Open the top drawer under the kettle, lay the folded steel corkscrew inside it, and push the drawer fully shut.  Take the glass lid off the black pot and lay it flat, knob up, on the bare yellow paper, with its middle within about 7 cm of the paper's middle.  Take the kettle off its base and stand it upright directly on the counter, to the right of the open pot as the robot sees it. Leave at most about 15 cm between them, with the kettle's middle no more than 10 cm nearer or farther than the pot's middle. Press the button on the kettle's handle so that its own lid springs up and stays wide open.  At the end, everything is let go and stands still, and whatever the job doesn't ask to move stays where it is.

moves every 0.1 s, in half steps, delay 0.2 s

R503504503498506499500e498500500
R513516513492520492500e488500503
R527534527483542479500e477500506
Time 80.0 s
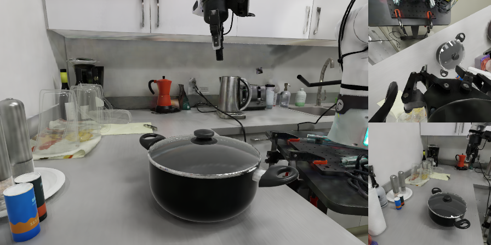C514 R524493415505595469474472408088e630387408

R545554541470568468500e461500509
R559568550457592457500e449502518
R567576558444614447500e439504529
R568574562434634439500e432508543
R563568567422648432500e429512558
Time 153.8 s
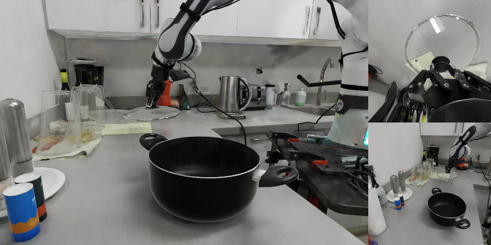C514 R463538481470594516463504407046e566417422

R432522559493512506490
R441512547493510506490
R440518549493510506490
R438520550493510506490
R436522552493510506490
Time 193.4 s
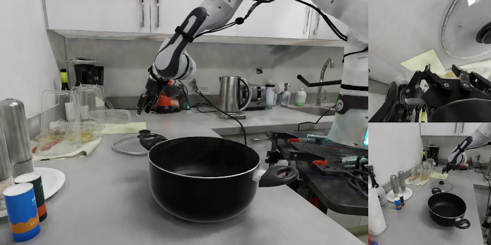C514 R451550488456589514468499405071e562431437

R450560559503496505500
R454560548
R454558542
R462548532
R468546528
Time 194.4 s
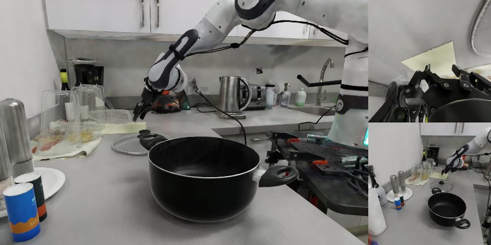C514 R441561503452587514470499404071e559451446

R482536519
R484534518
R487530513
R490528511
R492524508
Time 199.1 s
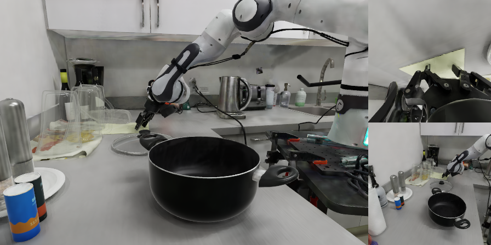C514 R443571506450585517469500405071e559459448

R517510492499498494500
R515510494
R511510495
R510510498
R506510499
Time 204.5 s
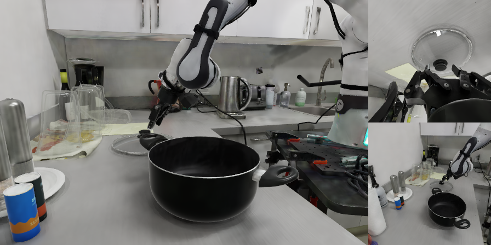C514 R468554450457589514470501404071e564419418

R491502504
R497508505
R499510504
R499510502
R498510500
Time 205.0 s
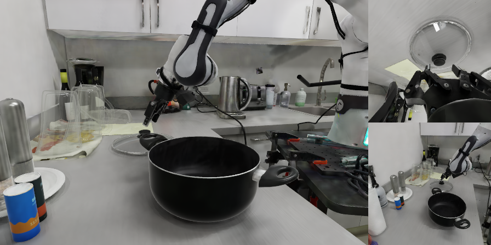C514 R465551449455588515469500405071e564418417

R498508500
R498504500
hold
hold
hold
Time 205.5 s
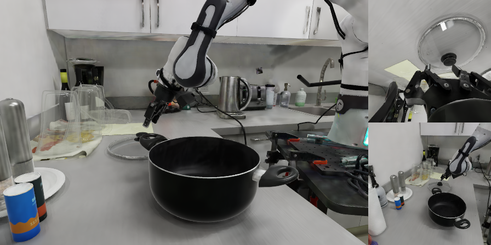C514 R465553449455588515469500405071e564419417

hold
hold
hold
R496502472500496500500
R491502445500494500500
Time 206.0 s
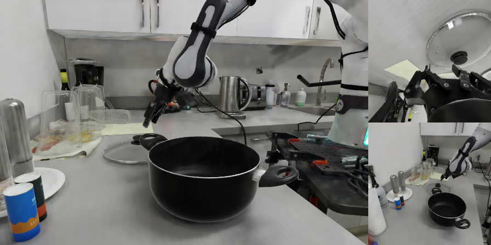C514 R464553449455588515469500405071e563419417

R487504417500490500505
R486506405500490500505
R489506420502492500500
R489514443
R489518462502496500500
R488520476
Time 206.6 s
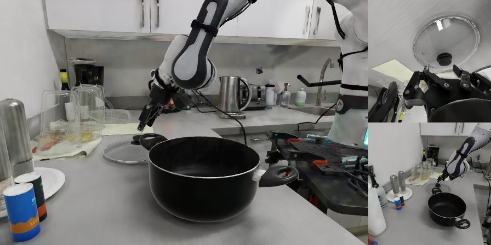C514 R461553435454588511475499403076e562419412

R486524491
R484524500
R482524502
R486518501
R486516501
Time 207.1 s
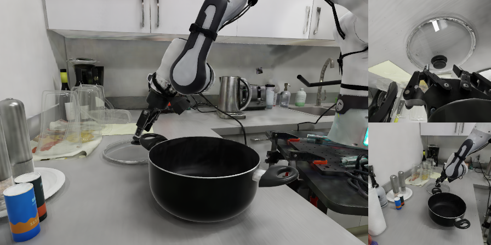C514 R460557431455589511476500403076e560422409

R486514503
R486516503
R486518503
R488514503
R490510502
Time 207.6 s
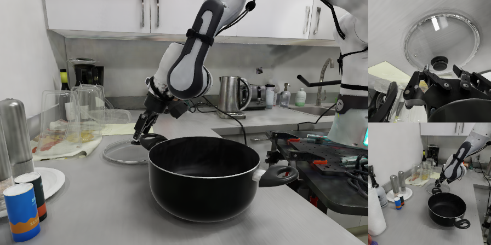C514 R458560432455589511476500403076e558425409

R493504504
R495502503
R497500503
R499500502500500502460
R498500500502500501460
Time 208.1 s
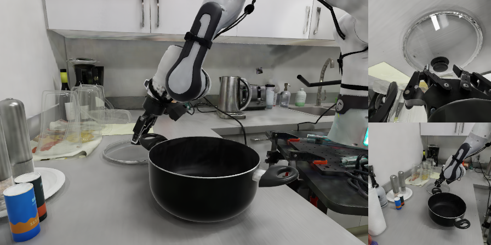C514 R457561432455589511476500403076e557426409

R498500500502500501460
R498500500500500502460
R500500498500500502460
R500502498500500500460
R501502496500500500460
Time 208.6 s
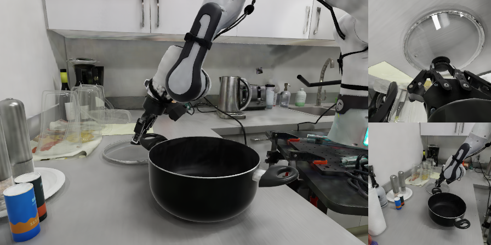C514 R457561432454588511476500403046e557427409

R501502496500500500460
R501502498
R501502498
R501502498
R501502498
R501502498
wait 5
R504476501
R505448505
R507430523
R512410540500502500490
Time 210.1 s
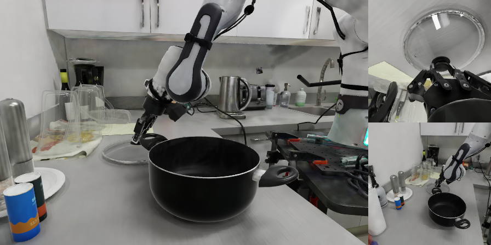C514 R457561432454588512476500403046e557427409

R514408569500506500490
R517412589500506500490
R519424596498508499490
R520434602500506498490
R516440603500504500490
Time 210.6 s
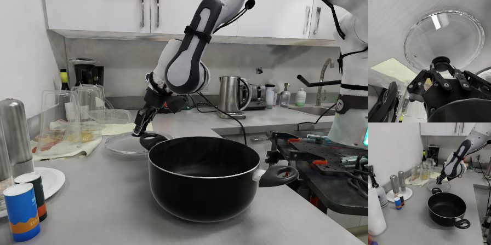C514 R457555440454588514472500404046e559423411

R510442602500502500490
R504446571
R492446572500500502490
R485448574500500502490
R479450587500502502490
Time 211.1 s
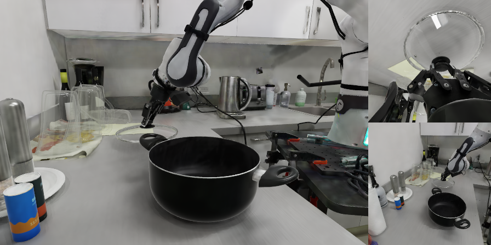C514 R461553458457588517465501406046e562422419

R480454573
R474462582500500502490
R469470587500502502490
R461476597500502502490
R465474578
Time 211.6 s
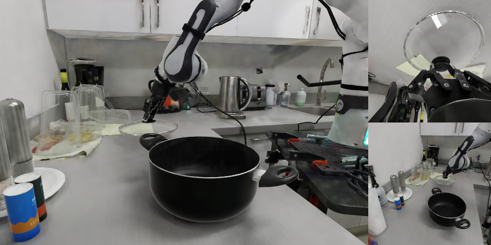C514 R460550470458589518460500408046e563422424

R461476585503500503490
R458478590503502503490
R455480595
R449484598502502501490
R443488600
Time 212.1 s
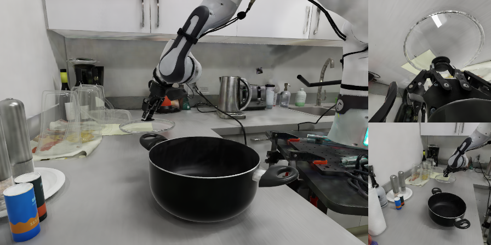C514 R457552483458589520456500410046e561428429

R437490589503500503490
R434492577
R435494565
R437494556
R440490551
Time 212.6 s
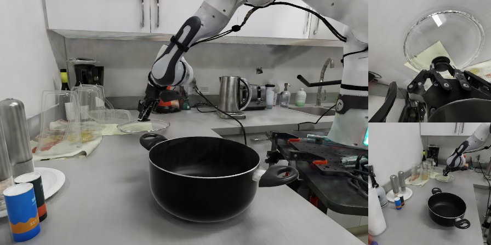C514 R450556495459589521454499411046e557438434

R444486550
R447482547
R451478546
R461474542
R466474539
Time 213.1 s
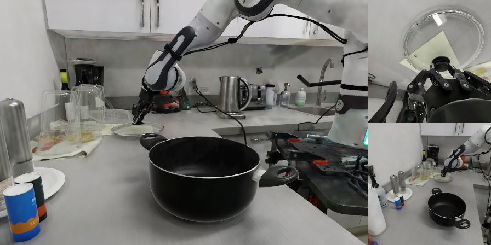C514 R442560499459589521454499411046e554448435

R471476536
R473476535
R473478533
R475480533
R477480532
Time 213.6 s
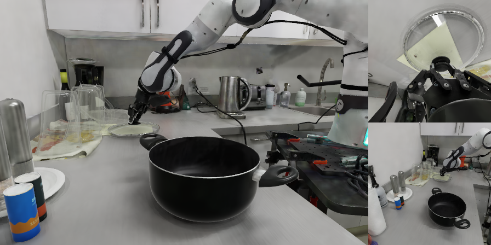C514 R438560501458588521455500411046e553454436

R482480529
R486480528
R492480527
R493480524
R495480524
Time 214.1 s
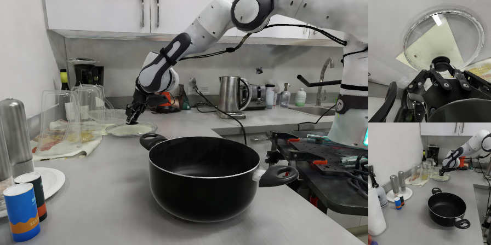C514 R435561502458588521455500411046e553457436

R497480523
R497480523
R498482517
R496482509
R494488501
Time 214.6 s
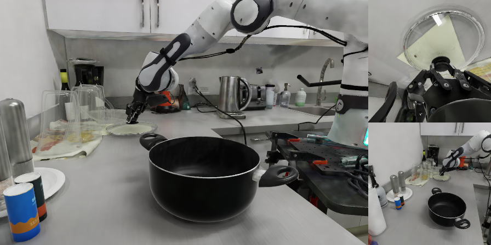C514 R435560504458588521455500411046e553458437

R497494495
R498496492
R501498494
R501498496
hold
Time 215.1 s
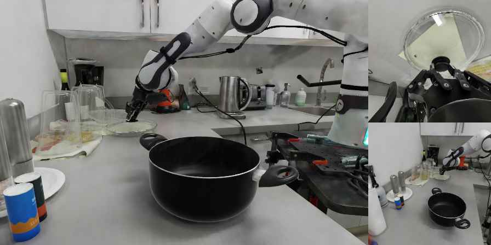C514 R434558505458588521455500411046e553458438

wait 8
R502502501
R500504502
R500508502
R500512502
R500516502
R500520502
R500520502
R500518502
R499516502
R499514502
R497514503500500500525
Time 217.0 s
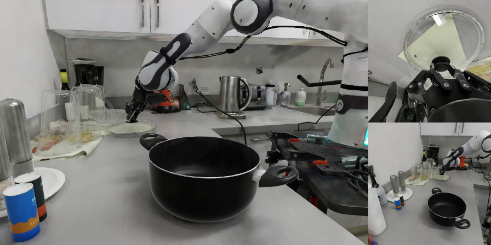C514 R434559505458588521455500411046e553458438

R497514503500500500525
R497512503502500500525
R497512503500500500517
R500518502500500498508
R502518501
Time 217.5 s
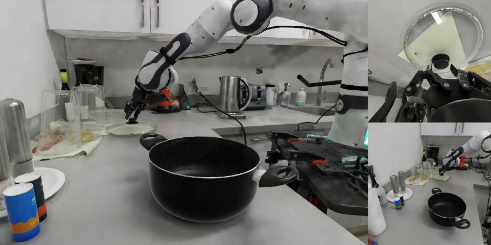C514 R434558505457588521455500411066e553459438

R502516501
R502508501
hold
hold
R500496502
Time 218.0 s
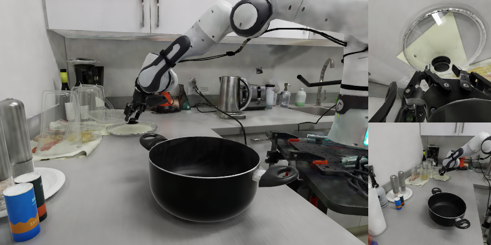C514 R434561505458588521455500411071e553461438

hold
hold
hold
hold
hold
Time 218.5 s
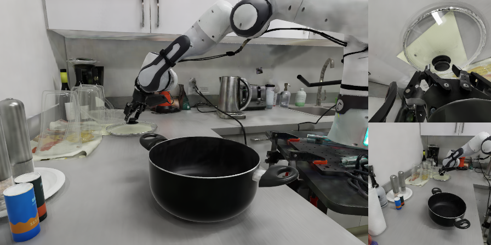C514 R434561506458588521455500411071e553460438

R511468495
R520436491
R544400494501496498500
R570372494503494495500
R595384500504488491500
R610406503505484488500
R620430504505482486500
R597458493502486489500
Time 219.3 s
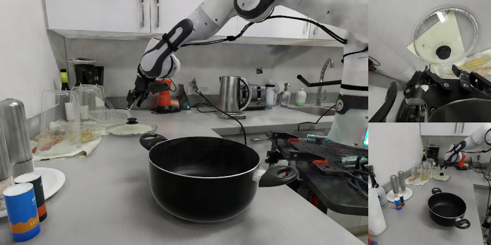C514 R438544509458588523457503410071e556447438

R592466491502484489500
R590466491504482491500
R596460498506480490500
R579464494503484493500
R582460497504482493500
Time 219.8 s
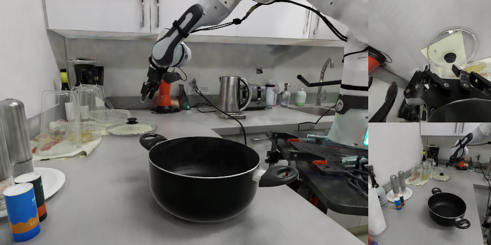C514 R453537514463590523465509407071e563432439

R584458499504480493500
R593454503506478490500
R575462497503482493500
R579460496503482493500
R583458495504480491500
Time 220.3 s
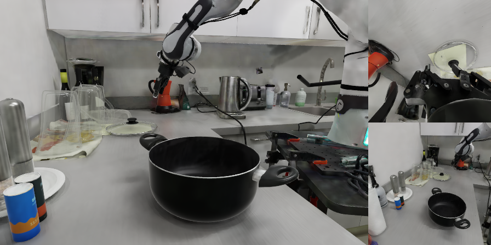C514 R466532520466591524474515405071e570423441

R590456499504480491500
R574462493503484493500
R577460494503482493500
R581460495504480491500
R588456500506478490500
